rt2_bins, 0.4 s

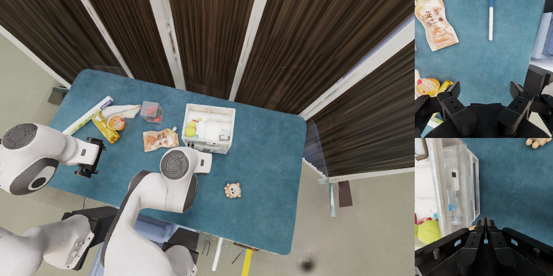R 450 -201 204, 25 3 -97, -96 -13 -25, 2. L 336 150 232, 0 0 -100, -99 -11 0, 85. Camera 330 -305 956, 28 8 -96, 26 -97 0

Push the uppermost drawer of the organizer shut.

0 114 116 152 125 146 128 118 128 128 128 128 128 128 0
